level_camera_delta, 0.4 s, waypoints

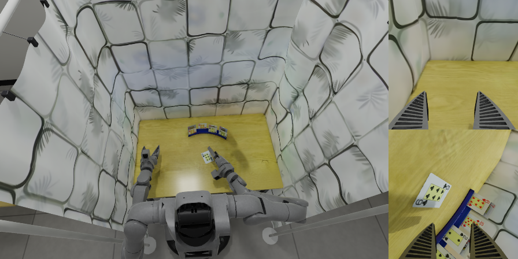R 91 1380 608, -37 43 83, -60 -79 14, 66. L -325 1346 621, -6 50 86, 100 -1 7, 89. Camera 1447, -2 87 49, 100 3 0

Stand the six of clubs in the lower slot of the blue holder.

R480512484502461432501 L500500500500500500501
